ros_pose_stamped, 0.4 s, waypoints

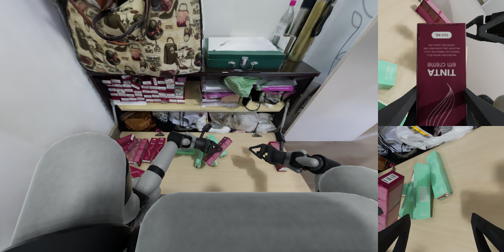R 428 -263 166, 64 53 -55, 9 -77 -63, 69. L 456 -88 148, -3 -94 -34, -71 -22 67, 44. Base. Camera 65 61 719, 70 0 -72, 0 -100 0
right_pose: {position: {x: 0.4278, y: -0.2627, z: 0.1659}, orientation: {x: -0.878, y: 0.077, z: -0.337, w: 0.331}}
right_gripper: {position: 0.0690}
left_pose: {position: {x: 0.4559, y: -0.0885, z: 0.1481}, orientation: {x: 0.753, y: -0.321, z: 0.211, w: 0.534}}
left_gripper: {position: 0.0444}
base: {forward: 0.0000, left: 0.0000, turn_left: 0.000}

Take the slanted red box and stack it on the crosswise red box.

right_pose: {position: {x: 0.4240, y: -0.2277, z: 0.1767}, orientation: {x: -0.828, y: 0.098, z: -0.354, w: 0.423}}
right_gripper: {position: 0.0697}
left_pose: {position: {x: 0.4840, y: -0.1070, z: 0.1697}, orientation: {x: 0.725, y: -0.217, z: 0.212, w: 0.618}}
left_gripper: {position: 0.0390}
base: {forward: -0.0001, left: 0.0000, turn_left: 0.000}
